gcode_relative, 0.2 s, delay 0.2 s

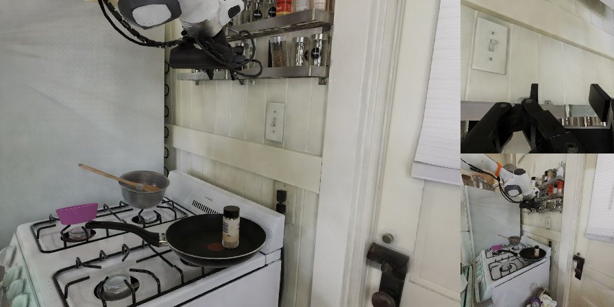R 597 19 503, 69 48 -55, -57 82 0, 56. Camera 77 -629 456, 64 75 -19, 76 -65 4

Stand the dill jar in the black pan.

G91 G1 X17.3 Y16.4 Z36.1 A-0.2 B0.0 C-2.4 S56.0
